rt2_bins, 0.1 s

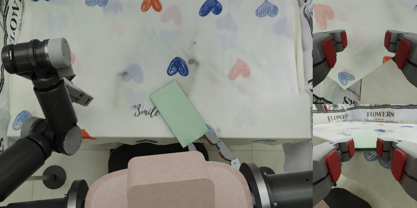R 168 -139 21, 88 44 -15, 44 -90 -1, 54. L 368 246 98, 8 -8 -99, -75 -67 0, 90. Camera 81 16 1173, 19 -2 -98, -11 -99 0

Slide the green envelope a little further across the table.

0 132 130 128 128 128 128 120 128 128 128 128 128 128 40
